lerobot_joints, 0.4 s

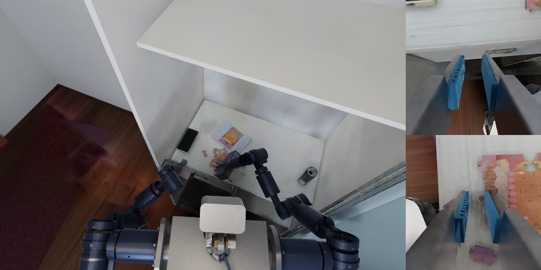R joints -56 100 68 -66 25 80 -38, 471 -7 21, 17 46 -87, 90 -44 -6, 16. L joints -103 -96 145 -114 7 101 -28, 445 169 70, 43 -21 -88, -43 -90 1, 17. Camera -83 37 1326, 51 3 -86, 5 -100 -1
{"right_j1.pos": -56.1, "right_j2.pos": 100.4, "right_j3.pos": 67.5, "right_j4.pos": -65.7, "right_j5.pos": 24.6, "right_j6.pos": 79.6, "right_j7.pos": -37.8, "right_grip.pos": 18, "left_j1.pos": -103.3, "left_j2.pos": -96.3, "left_j3.pos": 144.6, "left_j4.pos": -113.6, "left_j5.pos": 7.1, "left_j6.pos": 101.2, "left_j7.pos": -27.8, "left_grip.pos": 18}

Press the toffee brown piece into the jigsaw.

{"right_j1.pos": -56.3, "right_j2.pos": 100.2, "right_j3.pos": 67.2, "right_j4.pos": -66.5, "right_j5.pos": 24.4, "right_j6.pos": 80.0, "right_j7.pos": -37.7, "right_grip.pos": 17, "left_j1.pos": -103.3, "left_j2.pos": -96.3, "left_j3.pos": 144.6, "left_j4.pos": -113.6, "left_j5.pos": 7.1, "left_j6.pos": 101.2, "left_j7.pos": -27.8, "left_grip.pos": 17}
